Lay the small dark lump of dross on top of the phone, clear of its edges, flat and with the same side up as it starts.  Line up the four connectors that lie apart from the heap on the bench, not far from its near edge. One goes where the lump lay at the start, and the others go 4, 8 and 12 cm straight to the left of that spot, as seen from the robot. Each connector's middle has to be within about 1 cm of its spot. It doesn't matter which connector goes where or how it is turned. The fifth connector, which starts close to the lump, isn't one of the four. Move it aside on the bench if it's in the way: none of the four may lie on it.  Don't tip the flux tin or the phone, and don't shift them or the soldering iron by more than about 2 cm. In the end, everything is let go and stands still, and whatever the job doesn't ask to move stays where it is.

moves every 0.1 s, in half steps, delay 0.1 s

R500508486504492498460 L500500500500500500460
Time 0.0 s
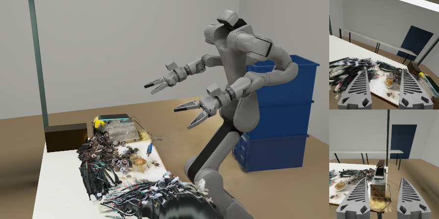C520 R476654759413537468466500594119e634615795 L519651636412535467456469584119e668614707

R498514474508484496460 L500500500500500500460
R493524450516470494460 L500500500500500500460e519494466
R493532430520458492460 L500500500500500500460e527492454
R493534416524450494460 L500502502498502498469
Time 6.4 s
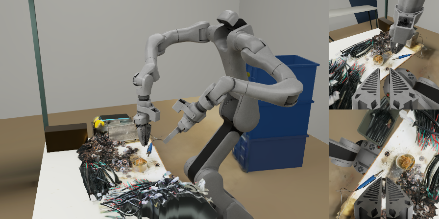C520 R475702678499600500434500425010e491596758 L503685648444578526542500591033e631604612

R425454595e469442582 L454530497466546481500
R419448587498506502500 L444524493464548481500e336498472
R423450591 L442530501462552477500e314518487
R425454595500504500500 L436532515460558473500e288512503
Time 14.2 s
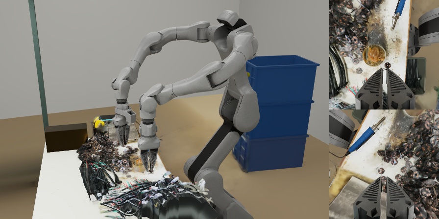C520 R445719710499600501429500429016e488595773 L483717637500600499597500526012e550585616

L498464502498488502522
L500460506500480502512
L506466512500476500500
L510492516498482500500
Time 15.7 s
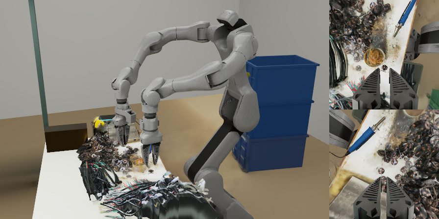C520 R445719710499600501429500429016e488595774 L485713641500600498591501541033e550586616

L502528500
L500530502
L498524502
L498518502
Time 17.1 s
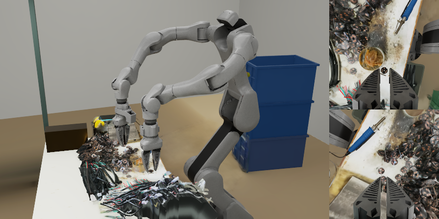C520 R445719710499600501429500429016e488595774 L485720641500600499591501541033e549590618

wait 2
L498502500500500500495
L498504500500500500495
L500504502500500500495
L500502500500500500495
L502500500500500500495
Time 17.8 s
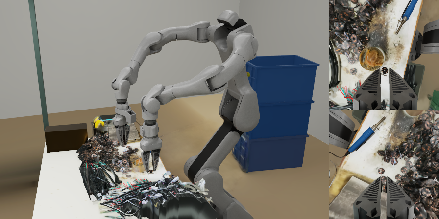C520 R445719710499600501429500429016e488595774 L485721641500600499591501541025e549590618

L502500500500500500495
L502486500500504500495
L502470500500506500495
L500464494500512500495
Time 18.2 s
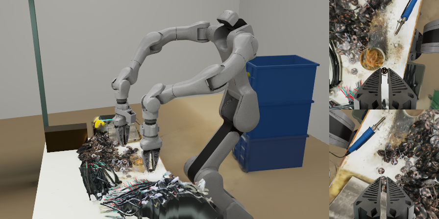C520 R445719710499600501429500429016e488595774 L485718641499600499592501539022e550588617

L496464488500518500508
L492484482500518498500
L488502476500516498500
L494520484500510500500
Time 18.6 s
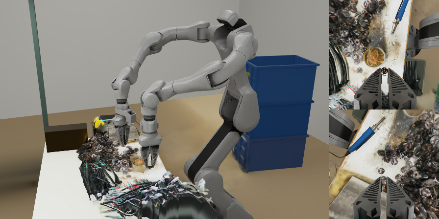C520 R445719710499600501429500429016e488595774 L483715638499600498596501528022e550585616

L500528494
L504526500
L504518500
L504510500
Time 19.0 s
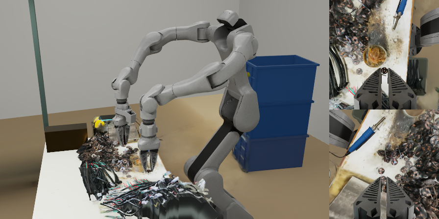C520 R445719710499600501429500429016e488595774 L483719637499600499596501526022e549587617

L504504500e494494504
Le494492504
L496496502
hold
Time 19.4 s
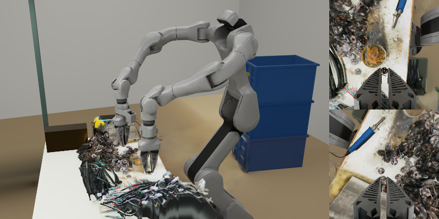C520 R445719710499600501429500429016e488595774 L483720637499600498596501526022e549586617

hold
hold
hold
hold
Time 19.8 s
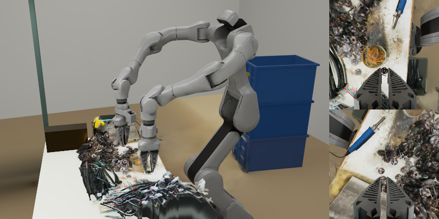C520 R445719710499600501429500429016e488595774 L483720637499600499596501526022e549586617

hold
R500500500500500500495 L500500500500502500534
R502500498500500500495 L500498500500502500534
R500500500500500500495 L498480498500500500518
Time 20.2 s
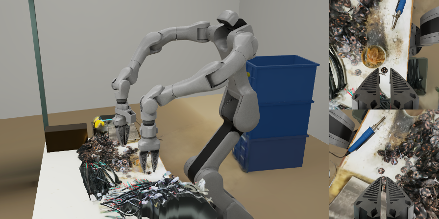C520 R445719710499600501429500429012e488595773 L483720637499600499597501526053e549585617

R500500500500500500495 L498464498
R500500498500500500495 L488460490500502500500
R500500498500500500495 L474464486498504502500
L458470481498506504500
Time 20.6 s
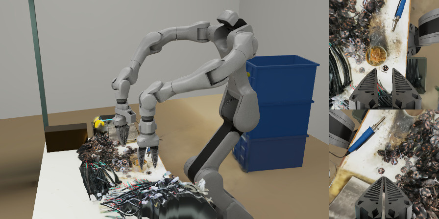C520 R445719710499600501429500429002e488595773 L481714636499600499597501525054e549583617

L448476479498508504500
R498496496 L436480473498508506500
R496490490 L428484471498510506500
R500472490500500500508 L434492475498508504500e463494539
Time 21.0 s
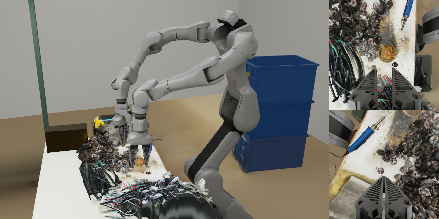C520 R444719710499600501429500429002e487594773 L468709630495600498598505519054e544581621

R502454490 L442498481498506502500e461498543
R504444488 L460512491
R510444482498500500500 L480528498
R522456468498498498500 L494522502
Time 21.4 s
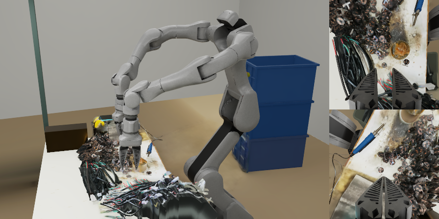C520 R446710708499600501430500429002e486590773 L460712627494600497598506517054e538582627

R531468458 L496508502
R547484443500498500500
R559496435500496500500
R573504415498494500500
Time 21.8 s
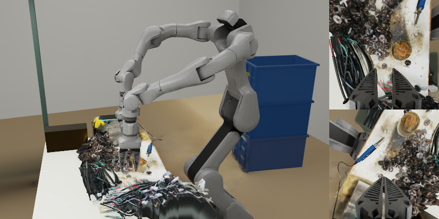C520 R454707698499600501431500428002e487588768 L460713627494600497598506517054e537583629

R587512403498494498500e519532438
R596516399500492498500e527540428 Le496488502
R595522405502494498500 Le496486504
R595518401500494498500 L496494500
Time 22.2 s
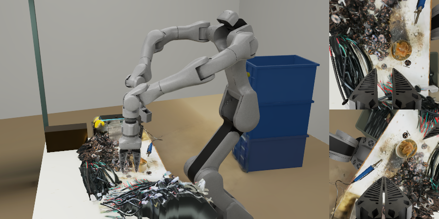C520 R470709679499600501434500425002e492593755 L460713627494600497598506516054e537583629

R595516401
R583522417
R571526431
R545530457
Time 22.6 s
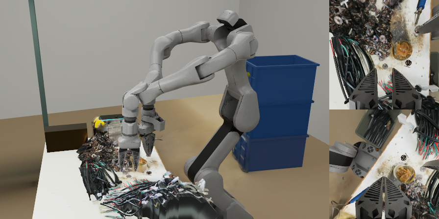C520 R485713662499600501435500424002e500600741 L460713627494600497598506516054e537582629

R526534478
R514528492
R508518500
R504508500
